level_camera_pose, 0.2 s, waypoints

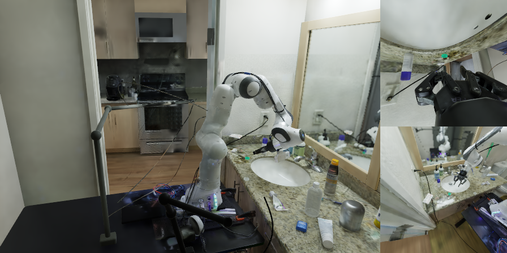R 440 655 1528, -52 57 64, -79 -3 -62, 48. Camera 744, 0 30 95, 100 0 0
R610664632448557564421497438048

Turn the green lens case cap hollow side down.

R608665643440541569424498435048
